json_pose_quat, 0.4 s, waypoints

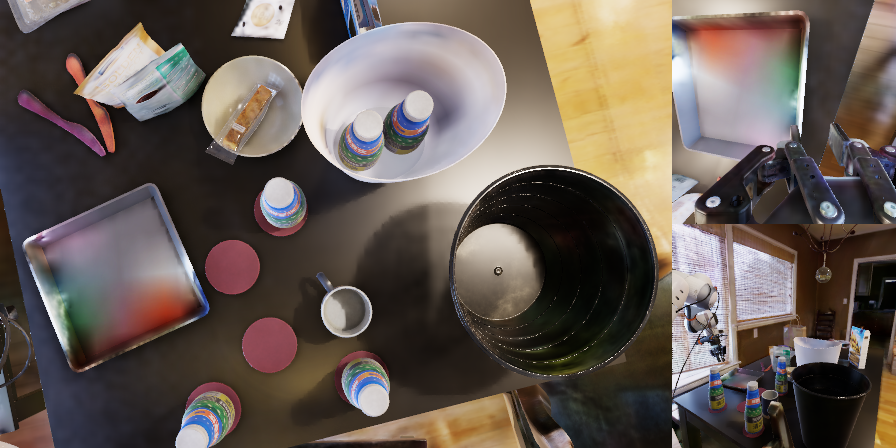R 468 432 128, 13 -32 -94, -36 87 -35, 29. Camera 519 -25 1153, 8 -3 -100, -2 -100 3
{"arm": {"position": [0.468, 0.432, 0.128], "rotation": [0.034, -0.193, 0.965, -0.172], "gripper": 0.029}}

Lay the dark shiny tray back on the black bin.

{"arm": {"position": [0.485, 0.392, 0.021], "rotation": [0.036, -0.191, 0.964, -0.180]}}
